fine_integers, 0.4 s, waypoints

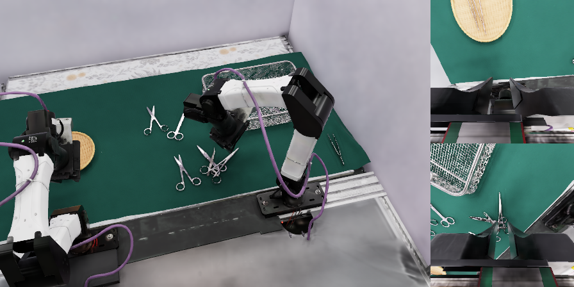R 181 -156 83, 25 -37 -90, -82 -58 1, 25. L 139 302 138, 46 -3 -89, -11 -99 -3, 43. Camera -510 49 1008, 60 -14 -78, -23 -97 0
18140,-15596,8274,25421,-13129,5853,2496,13925,30168,13761,-30425,1844,-7482,4325

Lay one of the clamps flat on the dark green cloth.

18448,-15090,8647,25305,-13716,5561,2602,13520,31064,10287,-30609,2025,-8111,4282
